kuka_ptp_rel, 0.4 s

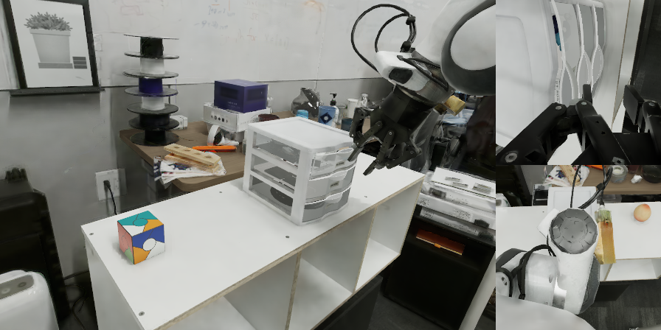R joints -2 3 2 -144 9 169 -104, 565 -6 148, 39 3 -92, -92 -7 -40, 38. Camera 267 532 366, 71 -59 -39, -61 -79 7

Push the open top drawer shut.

PTP_REL {A1 -0.45, A2 -2.19, A3 0.44, A4 -2.53, A5 0.90, A6 0.21, A7 -0.81}
GRIP(43.7)
